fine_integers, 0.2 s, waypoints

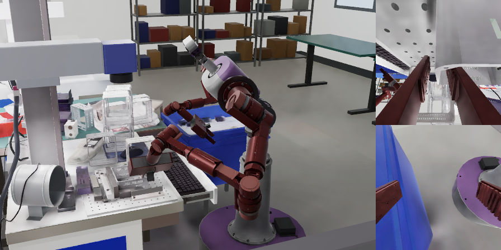R 158 -411 -83, -73 2 -69, 7 100 -4, 92. L 540 298 52, 17 -68 -71, 97 26 -1, 19. Base. Camera 502 1870 841, -8 -94 -34, -100 9 0
15814,-41144,-8255,-971,-23248,124,9200,53969,29792,5243,14978,19491,-6202,1916,0,0,0

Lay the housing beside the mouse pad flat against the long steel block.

15839,-41130,-8259,-966,-23253,123,9200,54001,29803,5252,14978,19491,-6202,3670,-22,-5,1
